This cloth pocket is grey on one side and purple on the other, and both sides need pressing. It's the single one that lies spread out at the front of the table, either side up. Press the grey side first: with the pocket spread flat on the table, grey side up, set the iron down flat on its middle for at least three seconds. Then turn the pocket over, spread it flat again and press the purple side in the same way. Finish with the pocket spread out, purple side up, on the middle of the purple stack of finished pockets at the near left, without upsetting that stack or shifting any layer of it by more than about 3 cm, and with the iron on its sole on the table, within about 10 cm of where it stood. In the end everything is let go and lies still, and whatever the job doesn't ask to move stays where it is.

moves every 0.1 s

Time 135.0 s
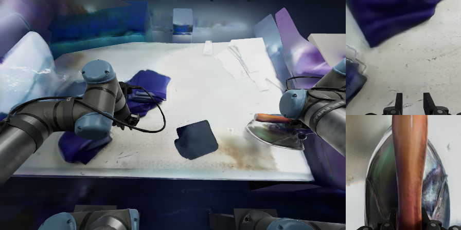C560 R621660330500600500515500599031 L455657324500600500600500500029

L540500523501495500500
L555502527500493500500
L569506528500492500500
L582510526500492500500
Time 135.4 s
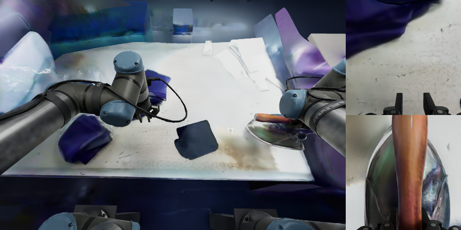C560 R621660330500600500515500599031 L475658334500600500600500508029

L592515521500491500500
L600520513500491500500
L604525503500491500500
L604528493500491500500
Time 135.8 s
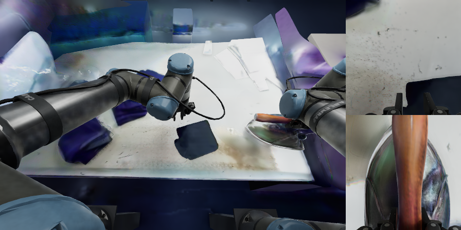C560 R621660330500600500515500599031 L511666338500600500598500520029

L599530485500492500500
L589529479500492500500
L575527477500494500500
L557521479500495500500
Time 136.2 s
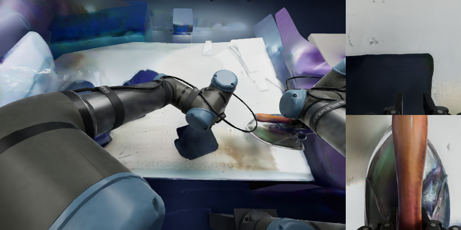C560 R621660330500600500515500599031 L541676331500600500596500529029

L536514485
L516506493
L504502498
hold
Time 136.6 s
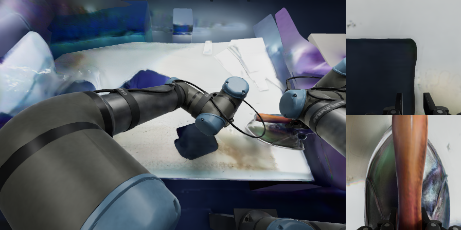C560 R621660330500600500515500599031 L548678329500600500595500530029

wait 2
L501506499
L501512499
L500517499
L500517499
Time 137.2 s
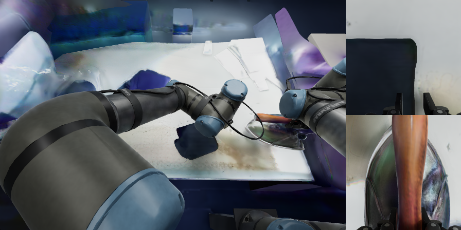C560 R621660330500600500515500599031 L548682329500600500595500530029

L500512499
L500506499
L500502499499499500470
L500501499499499500470
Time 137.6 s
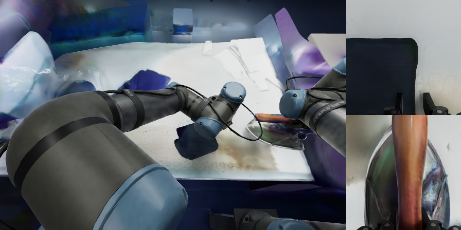C560 R621660330500600500515500599031 L548684329500600500595500531022

L500501499499499500471
L499500500500500500486
L499500500500500500491
L499500500500500500491
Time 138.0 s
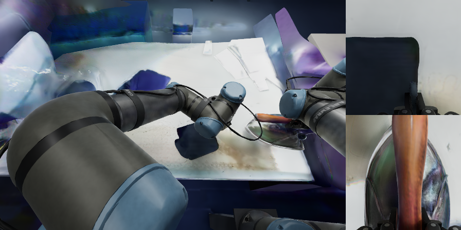C560 R621660330500600500515500599031 L548684328500600500595500531009

L499500500500500500491
hold
L500494500
L500488500
L501483500
L502481501501501500491
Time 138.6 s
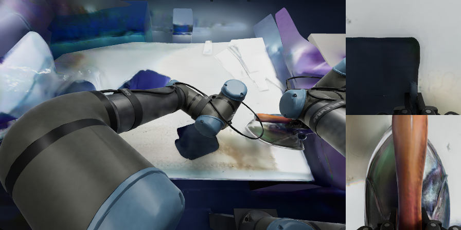C560 R621660330500600500515500599031 L548681328500600499595501531009

L503481500
L503481500501502500491
L504481499500502499491
L504481500
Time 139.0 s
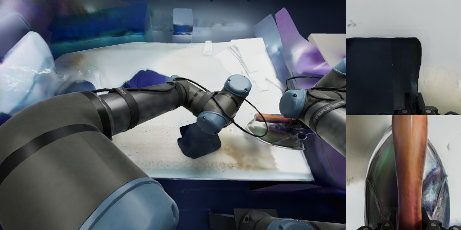C560 R621660330500600500515500599031 L549675328500600499596500529009

L505481499500502500491
L504481499
L504481499501502500491
L503481499501502499491
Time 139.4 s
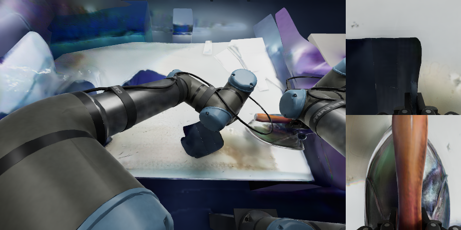C560 R621660330500600500515500599031 L550669328499600499596501527009

L504482499
L504481499500502500491
L505481499
L504481499500502500491
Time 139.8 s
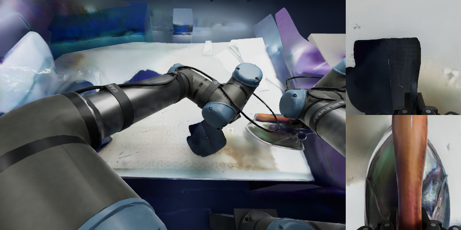C560 R621660330500600500515500599031 L551663327499600499597501525009

L504482499500502499491
L504481499500503499491
L504481499
L504481499501502500491
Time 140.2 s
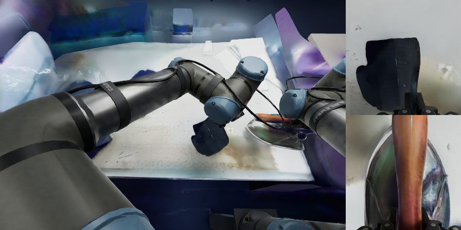C560 R621660330500600500515500599031 L552658327500600499597500522009

L504481499
L504481499501502500491
L503481499
L504482499500502500491
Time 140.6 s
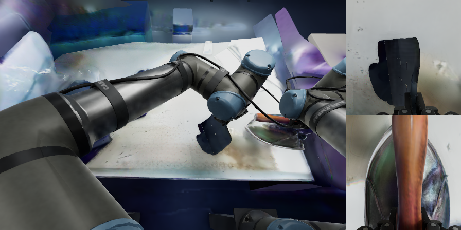C560 R621660330500600500515500599031 L553652327500600499598500521009

L504481499
L504481499500502500491
L503481498501502499491
L504481499501503499491
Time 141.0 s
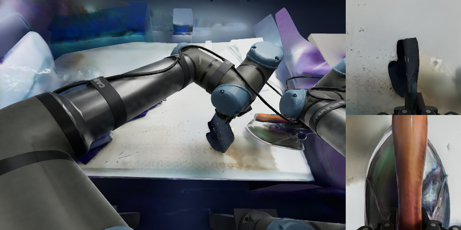C560 R621660330500600500515500599031 L554647326499600499598501519009

L504481498
L504481499500502500491
L503481498
L504481499500502500491
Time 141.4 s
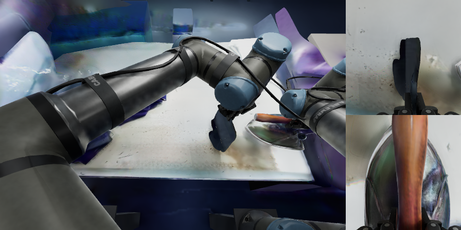C560 R621660330500600500515500599031 L555640326500600499599500516009

L504482498
L504481499500502500491
L503481498500502500491
L503484499
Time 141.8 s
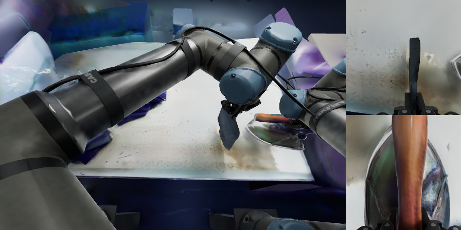C560 R621660330500600500515500599031 L556634325499600499599501514009

L502491499
L501496500
L501498499
L501498499
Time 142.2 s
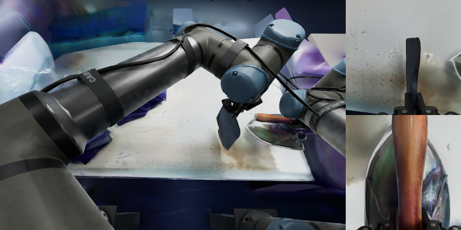C560 R621660330500600500515500599031 L556633325499600499599501514009

L500498500
L500498500
L500498500
hold
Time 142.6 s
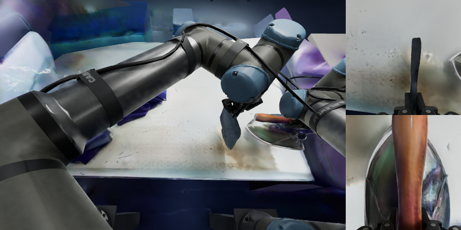C560 R621660330500600500515500599031 L556633325499600499599501514009

L498501501500500499491
L490508503500500497491
L479518505500500494491
L468527506499500491491
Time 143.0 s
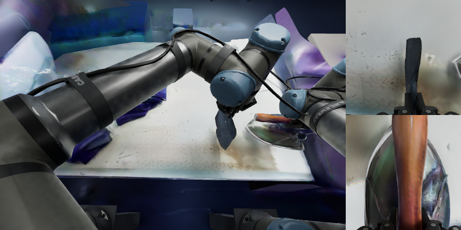C560 R621660330500600500515500599031 L552637326504600499599496514009

L461532504499499488491
L456535501500499487491
L453536496501499487491
L454534491502500487491
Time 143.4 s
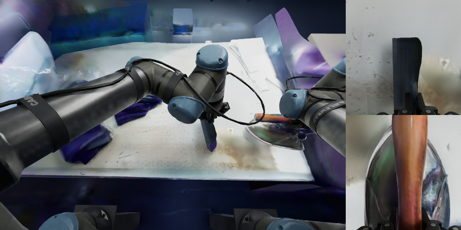C560 R621660330500600500515500599031 L536649326520598500597480514009

L457531486503500488491
L464526484504500489491
L472520486503500492491
L482513491502501495491
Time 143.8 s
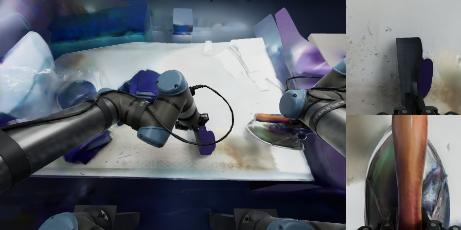C560 R621660330500600500515500599031 L524658321533594504594467513009

L492506496
L498502498
hold
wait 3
L495504499500500498491
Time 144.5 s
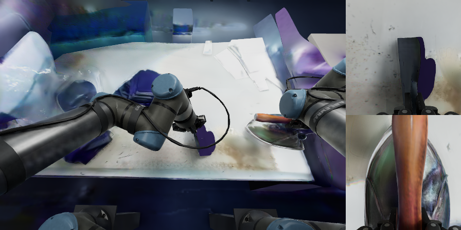C560 R621660330500600500515500599031 L523659321534594504593466512009

L490507499500500496491
L486509499500499495491
L487509499501499495491
L487509498501500495491
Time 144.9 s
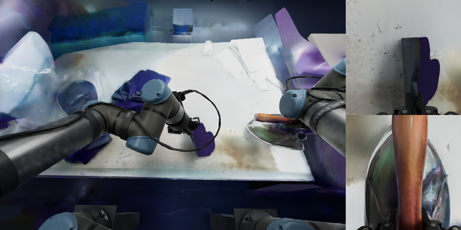C560 R621660330500600500515500599031 L518662320539592505591461513009

L487509499501500495491
L486508499500500495491
L487508499501500495491
L486508498501500495491
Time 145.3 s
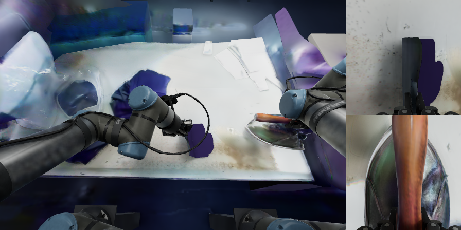C560 R621660330500600500515500599031 L513665319545589506588455512009

L487509499501500495491
L486509499500500495491
L487509499501500495491
L486509498501500495491
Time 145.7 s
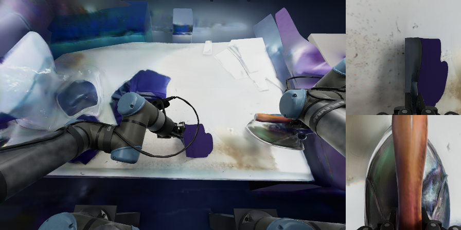C560 R621660330500600500515500599031 L509668319550586507585449512009

L486509499501500495491
L486509499500500495491
L487509499500500496491
L487509498500500497491
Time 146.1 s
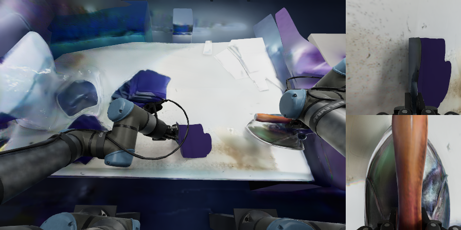C560 R621660330500600500515500599031 L504671318555583507582444511009

L486509498
L485509498
L486509499500500499491
L486509499
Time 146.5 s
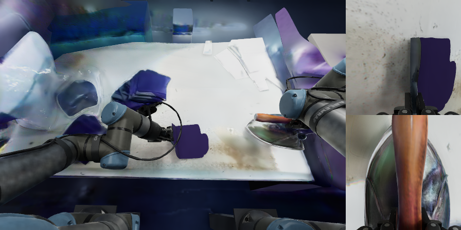C560 R621660330500600500515500599031 L499674317557582507581443511009

L486509498
L486508498
L487507498
L491505499
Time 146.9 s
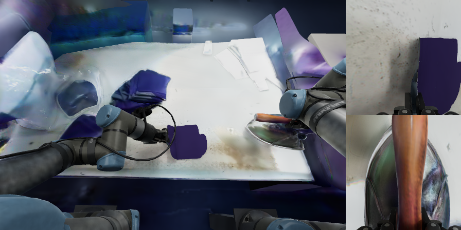C560 R621660330500600500515500599031 L494677317557582507581443511009

L492505499
L492505499
L491506499
L492505499
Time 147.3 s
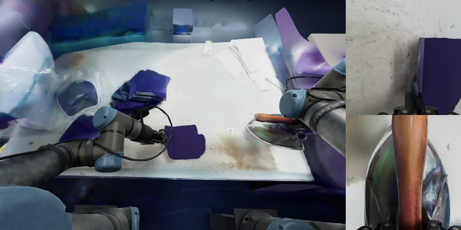C560 R621660330500600500515500599031 L491679316557582507581443511009

L493505499
L495503500
L497502499500500500521
L499501500500500500521
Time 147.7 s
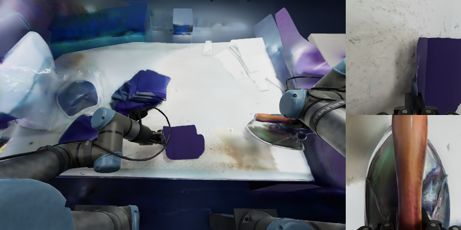C560 R621660330500600500515500599031 L490679316557582507581443511013

L500501500500500500521
L500500501500500500512
L497495500
L495489500
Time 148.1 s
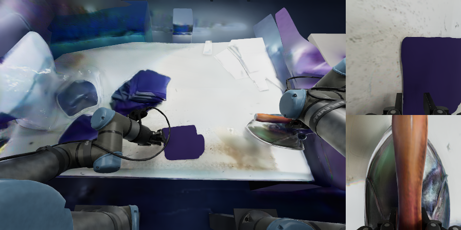C560 R621660330500600500515500599031 L489679316557582507581443511029

L493484500
L493485500
L495491500
L497496501
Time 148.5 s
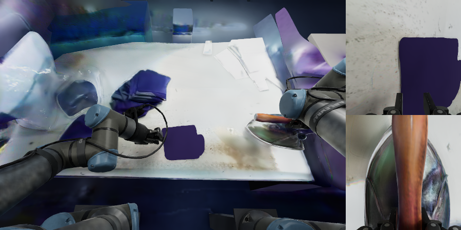C560 R621660330500600500515500599031 L487674316557582507581443511029

hold
hold
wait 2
L495500502501500502500
L481499506501501507500
